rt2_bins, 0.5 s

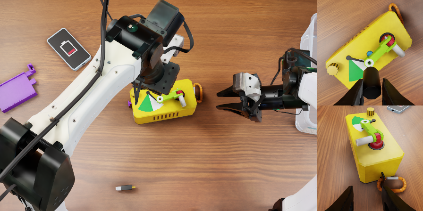R 296 -133 93, 10 90 -43, 100 -10 2, 28. L 313 22 163, 8 -18 -98, -44 -89 13, 17. Camera 19 35 906, 31 -2 -95, -1 -100 1

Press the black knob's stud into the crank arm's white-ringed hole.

0 128 128 128 129 128 129 180 123 129 115 135 132 126 255
